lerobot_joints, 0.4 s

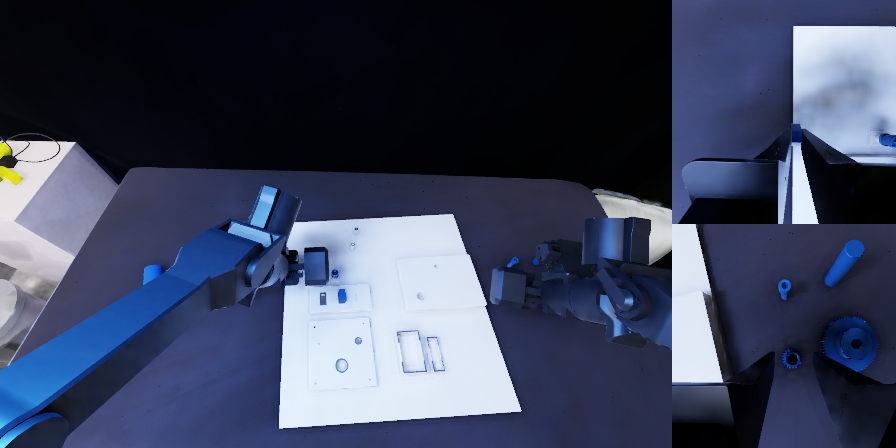R joints -11 97 58 -27 0 0, 370 -325 42, 39 -8 -92, -20 -98 0, 35. L joints -19 108 73 -34 -8 -21, 408 135 52, 39 2 -92, 5 -100 1, 6. Camera 186 22 548, 55 2 -84, 1 -100 -1
{"right_j1.pos": -11.3, "right_j2.pos": 97.5, "right_j3.pos": 57.9, "right_j4.pos": -26.6, "right_j5.pos": 0.1, "right_j6.pos": -0.1, "right_grip.pos": 40, "left_j1.pos": -19.2, "left_j2.pos": 107.8, "left_j3.pos": 73.5, "left_j4.pos": -34.2, "left_j5.pos": -8.4, "left_j6.pos": -20.7, "left_grip.pos": 7}

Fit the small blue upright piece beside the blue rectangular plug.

{"right_j1.pos": -11.3, "right_j2.pos": 97.5, "right_j3.pos": 57.9, "right_j4.pos": -26.6, "right_j5.pos": 0.1, "right_j6.pos": -0.1, "right_grip.pos": 40, "left_j1.pos": -34.4, "left_j2.pos": 107.1, "left_j3.pos": 72.3, "left_j4.pos": -36.3, "left_j5.pos": -14.3, "left_j6.pos": -36.1, "left_grip.pos": 0}
